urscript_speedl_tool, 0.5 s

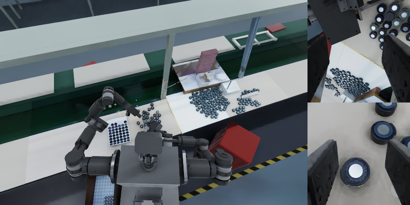R -62 1233 475, -58 71 39, 55 -1 84, 37. L -101 1008 507, 52 85 -10, -58 43 69, 42. Camera 1278, 1 86 52, 100 -1 0

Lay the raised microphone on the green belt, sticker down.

speedl(in_tool([0.024, 0.021, -0.020, -0.04, 0.00, 0.05]), a=5) # right
rq_move(146) # right
speedl(in_tool([-0.006, -0.009, -0.016, -0.13, 0.04, 0.08]), a=5) # left
rq_move(131) # left
